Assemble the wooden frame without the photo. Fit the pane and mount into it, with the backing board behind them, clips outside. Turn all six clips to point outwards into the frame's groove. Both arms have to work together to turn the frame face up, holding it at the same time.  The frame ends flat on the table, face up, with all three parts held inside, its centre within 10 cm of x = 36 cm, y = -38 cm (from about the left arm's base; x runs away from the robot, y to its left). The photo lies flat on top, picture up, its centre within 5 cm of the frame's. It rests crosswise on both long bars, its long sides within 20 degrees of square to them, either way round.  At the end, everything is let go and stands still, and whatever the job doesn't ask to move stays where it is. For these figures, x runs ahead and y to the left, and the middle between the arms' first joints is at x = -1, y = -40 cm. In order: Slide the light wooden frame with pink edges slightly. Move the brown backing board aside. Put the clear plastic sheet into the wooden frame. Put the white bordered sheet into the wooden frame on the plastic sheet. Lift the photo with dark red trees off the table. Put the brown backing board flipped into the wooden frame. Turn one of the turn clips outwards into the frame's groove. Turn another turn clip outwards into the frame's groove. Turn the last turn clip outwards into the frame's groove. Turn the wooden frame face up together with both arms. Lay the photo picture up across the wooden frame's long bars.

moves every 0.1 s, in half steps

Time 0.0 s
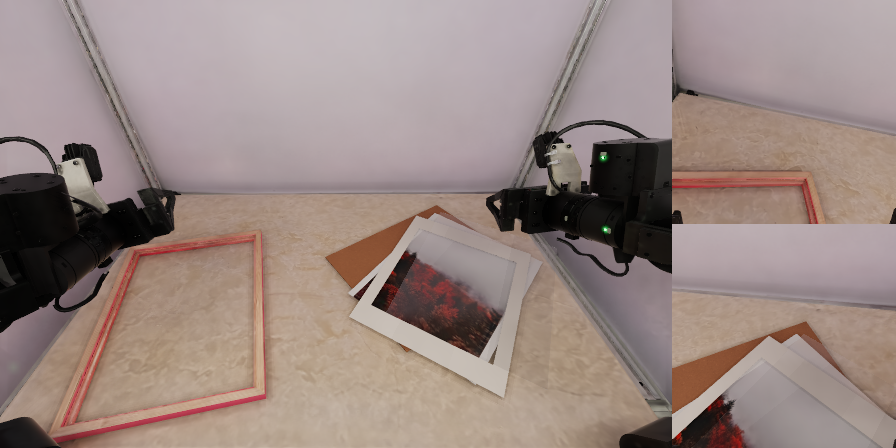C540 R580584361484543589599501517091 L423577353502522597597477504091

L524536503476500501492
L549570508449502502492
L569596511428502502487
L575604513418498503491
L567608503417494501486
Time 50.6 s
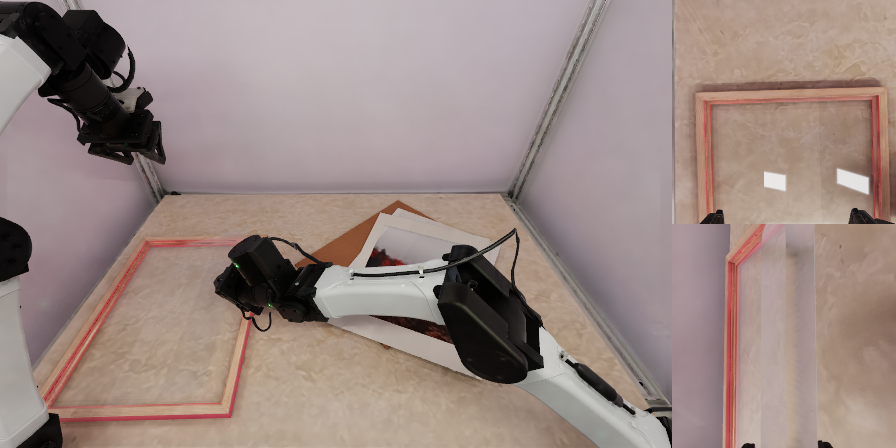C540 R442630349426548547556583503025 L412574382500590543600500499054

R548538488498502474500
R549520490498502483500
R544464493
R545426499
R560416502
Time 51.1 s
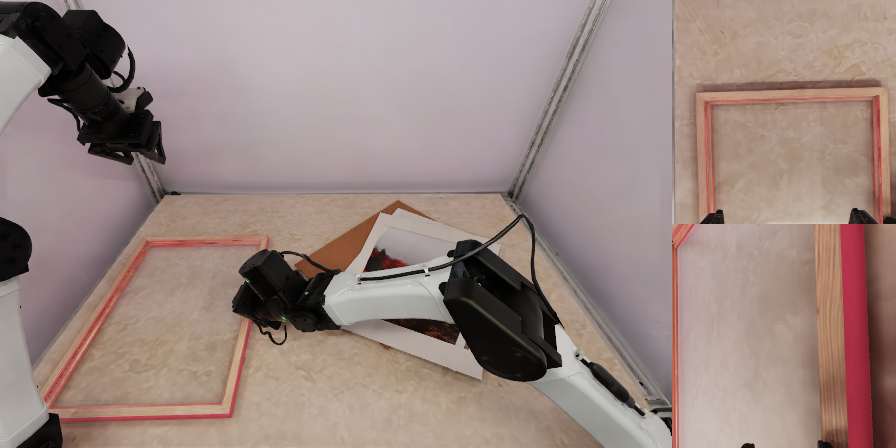C540 R451639345432559544566575501025 L412574382500590543600500499054

R570410508504502507500
R583414511504502512505
R583414512505504518505
R581422507504502520500
R578430502505502522500
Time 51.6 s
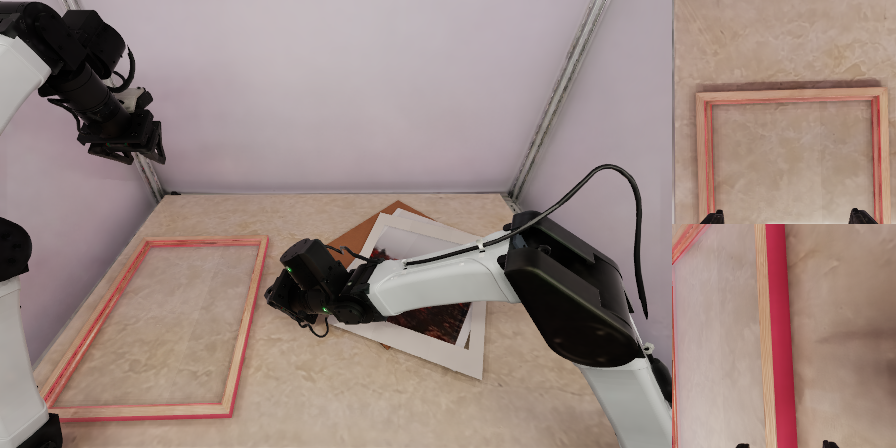C540 R469634345434560545566575498030 L412574382500590543600500499054

R577434500503500523500
R577436500503502523500
R555436505505502522500
R555436505505502522507
R559442501503500523507
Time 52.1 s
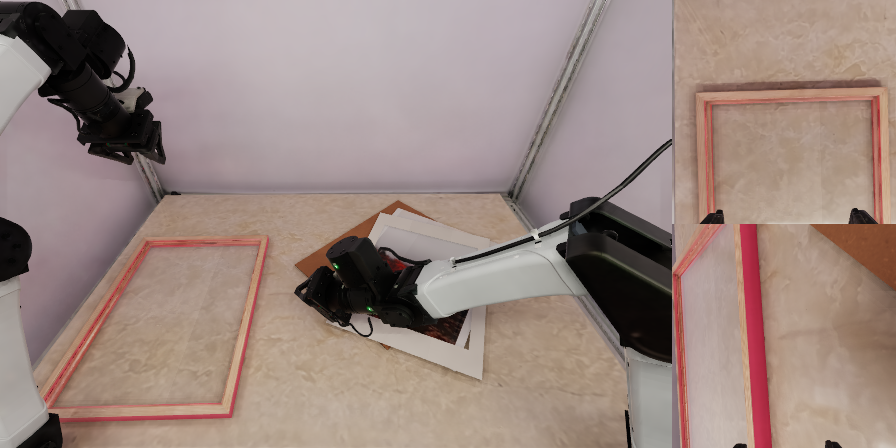C540 R484631344431557544562578496034 L412574382500590543600500499054

R577450496501500520500
R562448501503502519500
R558444503504502520500
R561448500504500520500
R576456494501500520500
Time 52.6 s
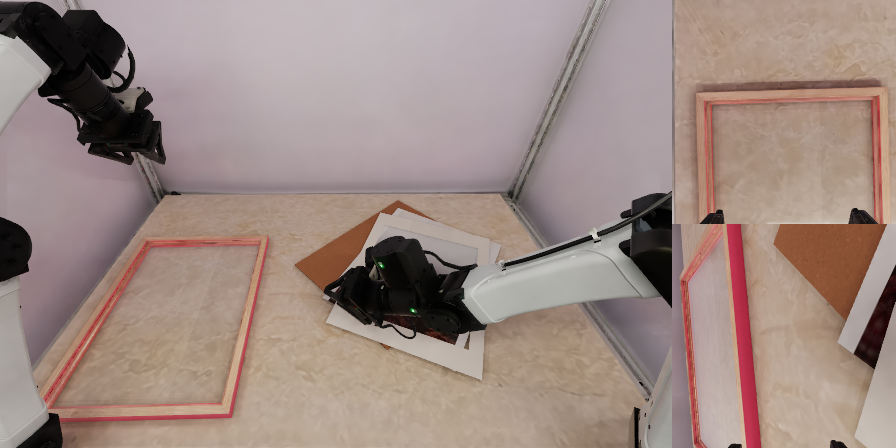C540 R500629342428554544558581494036 L412574382500590543600500499054

R563458499502500517500
R561454500503500519506
R562456497503498519506
R577464491502498517500
R563464496503498514500
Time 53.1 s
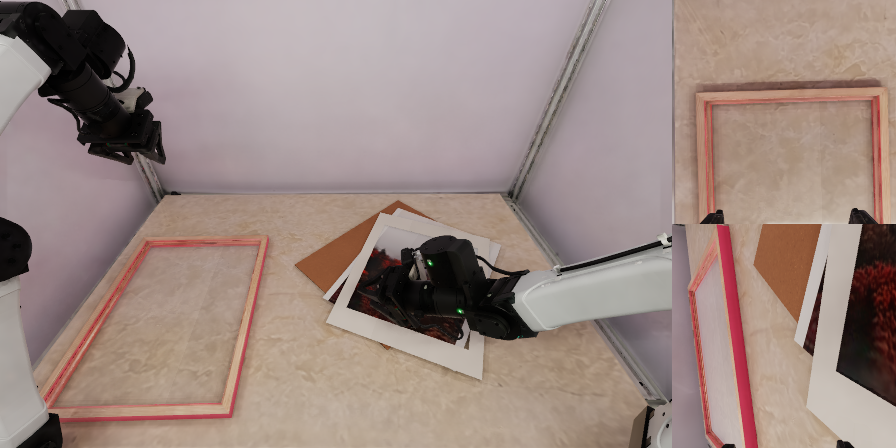C540 R516627341427551544553584490042 L412574382500590543600500499054

R561462495504496516500
R562464492503496514500
R578472488501496515500
R563472491502496512500
R561474488502494512507
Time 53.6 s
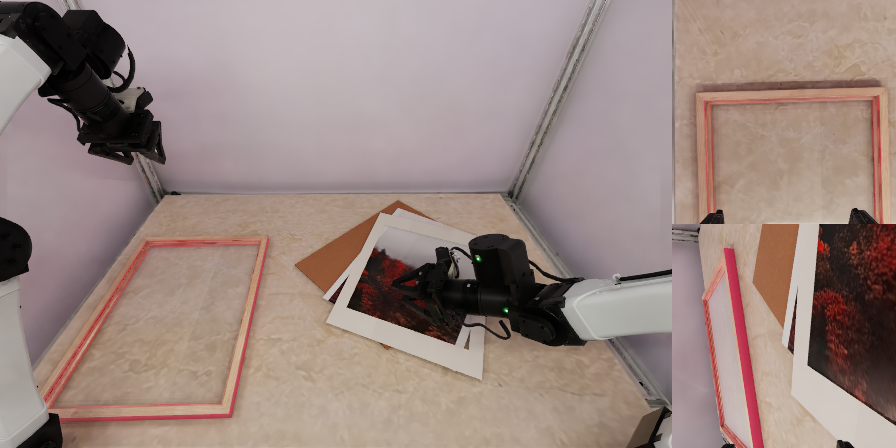C540 R530624341424547545547588488043 L412574382500590543600500499054

R562476485501494511507
R578482481499494512505
R566482483498494510500
R565488482497492508500
R565492477495490507500
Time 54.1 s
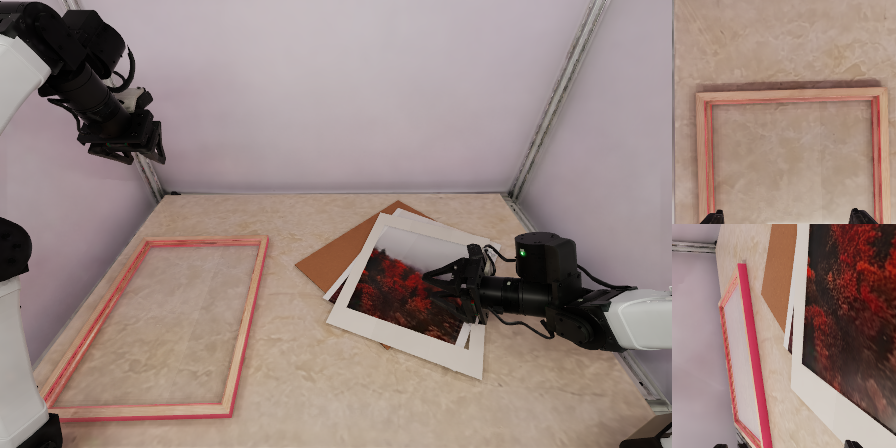C540 R544620341422542547541590488049 L412574382500590543600500499054

R578498472493492508500
R565498473495492507500
R560502468495490507506
R561508466493488508506
R576512464491488509500
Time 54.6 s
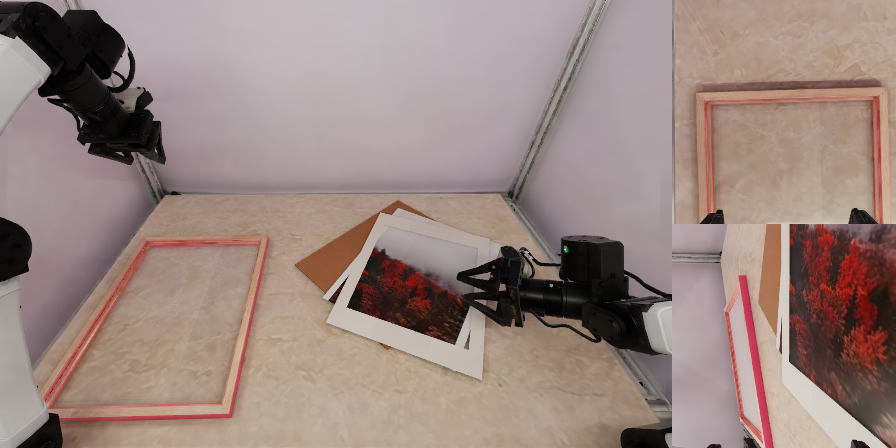C540 R561620340422539549538592486054 L412574382500590543600500499054

R555510467492488506500
R543522457494486506500
R538532453497484506500
R551540455497488506500
R538538460495490507500
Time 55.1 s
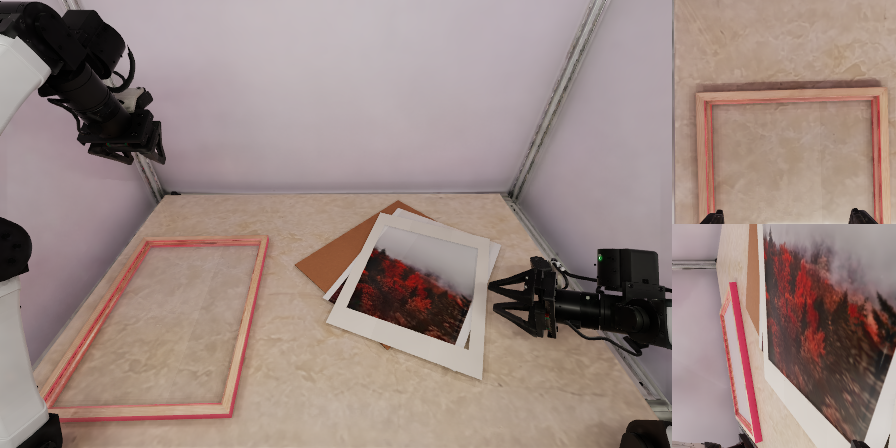C540 R574625337422540549537592485054 L412574382500590543600500499054

R517542459495486507500
R504540464498486510500
R503536471498490510500
R500534478499492512500
R495522487504492512500
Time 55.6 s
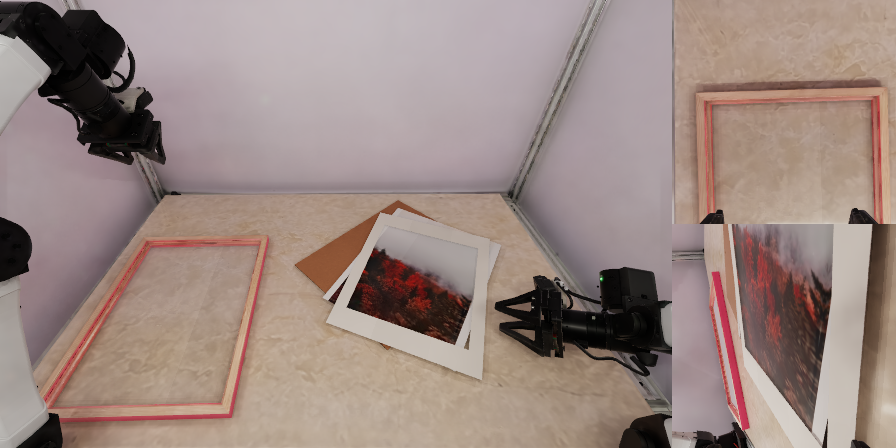C540 R577633332420540545536592483054 L412574382500590543600500499054

R494518494506494511500
R493508495505494509500
R494504497505496509500
R495502498505496509500
R493510495503496510500
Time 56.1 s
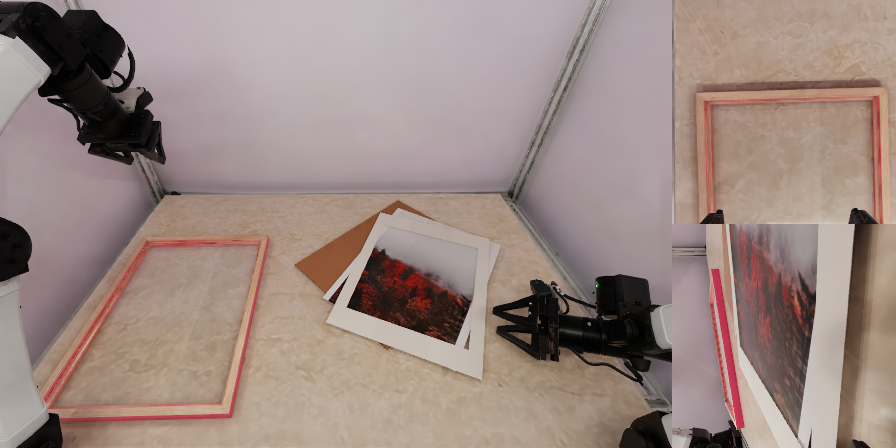C540 R577637333419538545535592486054 L412574382500590543600500499054

R494514492501496511500
R494512494501496511500
R495504496501498511500
R495496496503498510500
R495492496502498508500
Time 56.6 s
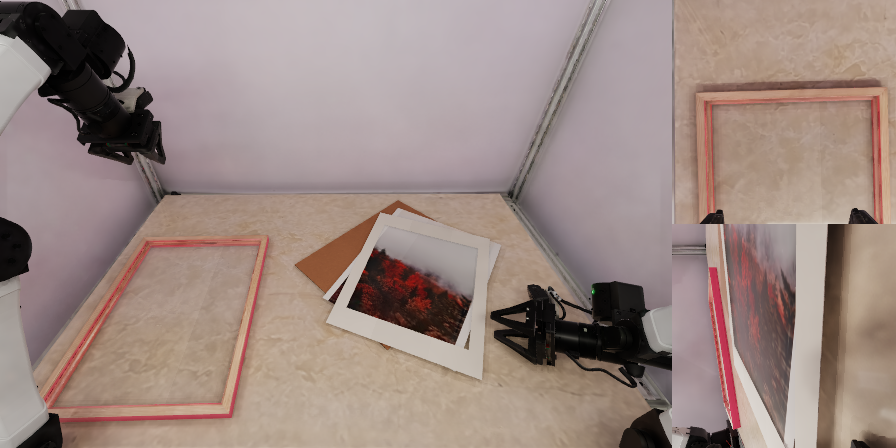C540 R577639332418536545535593488054 L412574382500590543600500499054

R495492496498498510500
R494492494497498511500
R494492494497498511500
R494494494496498509500
R497498495497498506500
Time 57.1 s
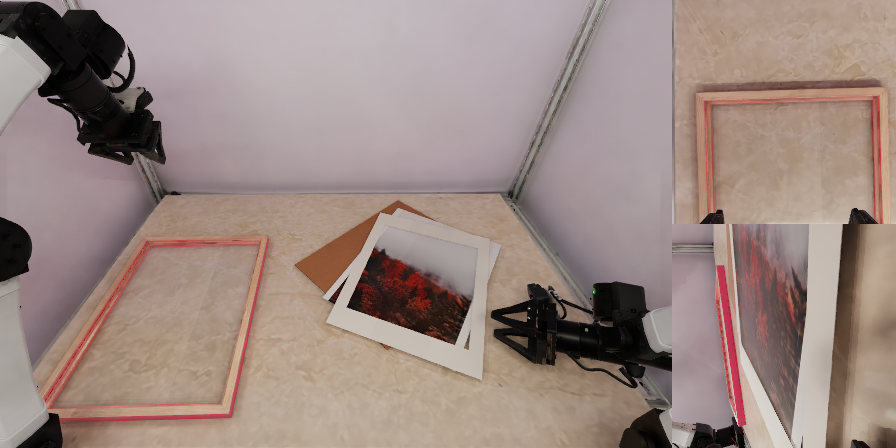C540 R576638332417534545532594489054 L412574382500590543600500499054

R498500496
hold
hold
hold
hold
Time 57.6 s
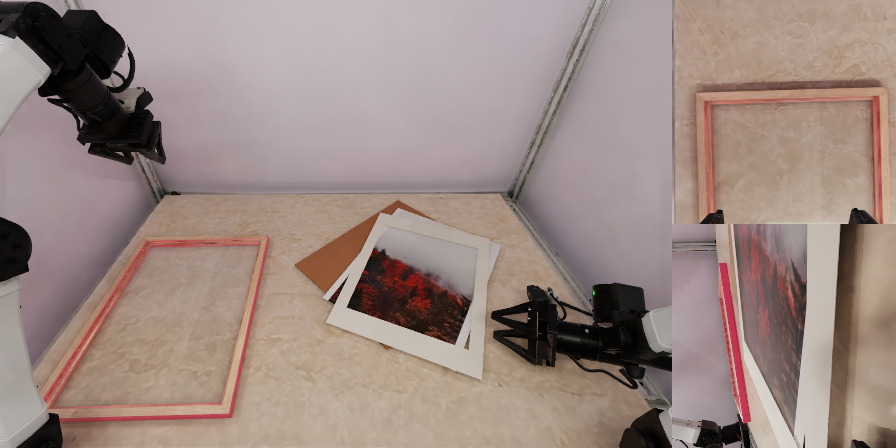C540 R576638332416533544530594487054 L412574382500590543600500499054

hold
hold
hold
hold
R500506504
R498514505
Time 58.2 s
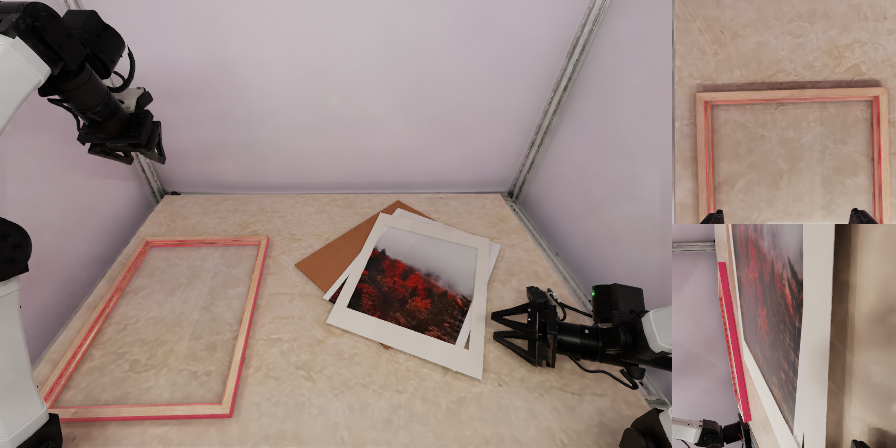C540 R576639331416533543530594486054 L412574382500590543600500499054

R489514508
R481508512
R471502513
R468502512
R469504514
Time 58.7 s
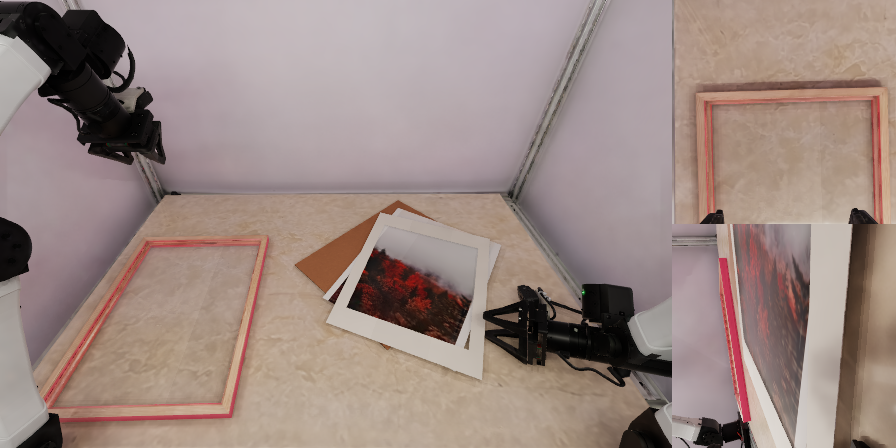C540 R572640333415532542529595488054 L412574382500590543600500499054

R474504518500506496500
R483504516500508496500
R492504511500508496500
R501498506501508497489
R504492503500506500489
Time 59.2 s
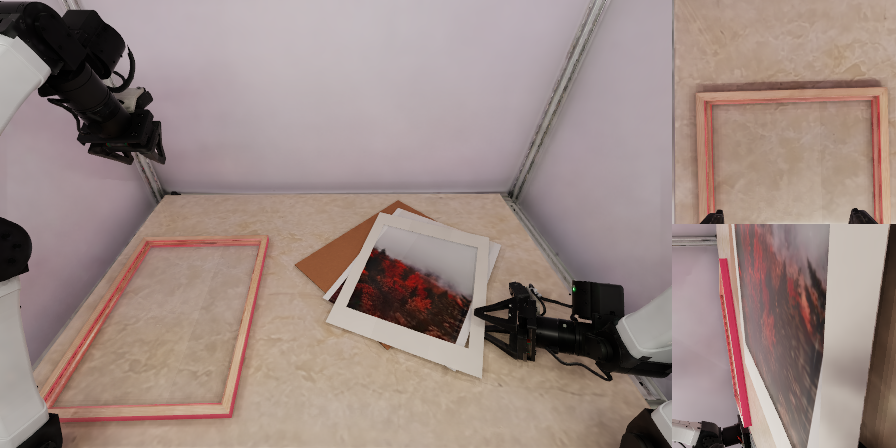C540 R569640335415532542530595488048 L412574382500590543600500499054

R504486498501506502481
R504480498501504502488
R505474497504504503481
R505472497502504504488
R504474495501502506481
